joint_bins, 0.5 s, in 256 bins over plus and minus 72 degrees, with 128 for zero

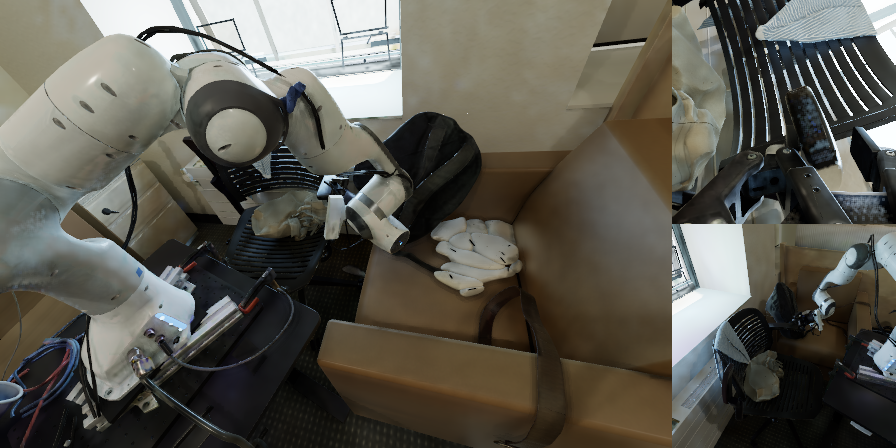R joints -37 70 5 -93 76 93 -48, 566 -51 -32, 38 92 -5, 41 -12 91, 44. Camera 30 -551 533, 51 48 -71, 52 -83 -19

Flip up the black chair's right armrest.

135 111 125 115 129 139 163 0
